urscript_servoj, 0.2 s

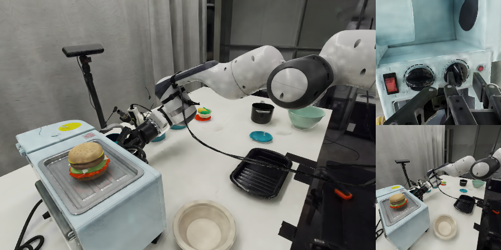R joints -10 81 13 -42 68 106 153, 802 172 91, 16 95 -25, -11 -24 -97, 29. Camera 291 501 488, 49 -74 -46, -84 -54 -3
servoj([-0.1806, 1.4190, 0.2281, -0.7409, 1.1788, 1.8429, 2.6756])
rq_move(170)

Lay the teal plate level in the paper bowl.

servoj([-0.2160, 1.2243, 0.1762, -0.9955, 1.1317, 1.8138, 2.5372])
rq_move(169)
